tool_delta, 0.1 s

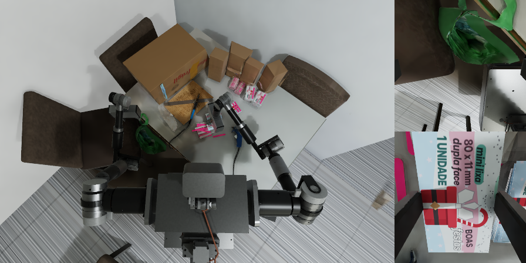R 105 1293 442, 0 100 0, -30 0 95, 48. L -392 1241 456, 2 100 -1, 100 -2 0, 82. Camera 1354, 0 96 29, 100 0 0

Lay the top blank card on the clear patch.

R514445502500501503495 L500500500500500500500
